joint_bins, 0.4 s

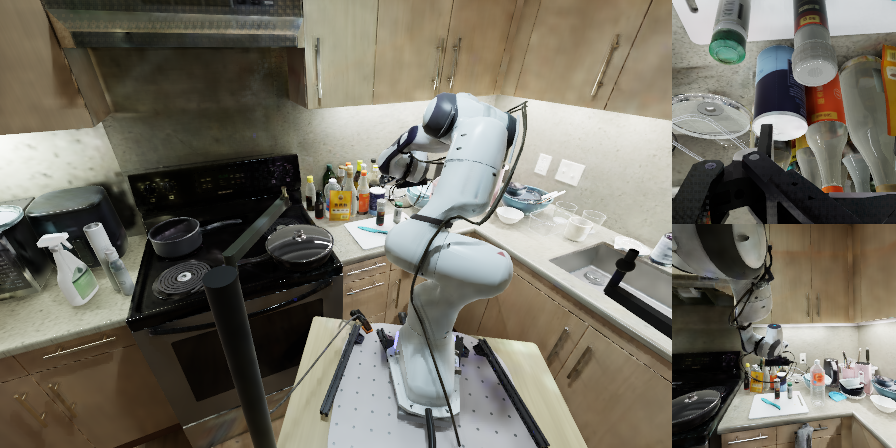R joints -26 34 33 -108 -3 173 -25, 765 77 257, 55 25 -80, -42 91 -1, 79. Camera -523 156 811, 85 12 -52, 13 -99 0

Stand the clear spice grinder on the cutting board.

127 128 129 128 127 128 129 226
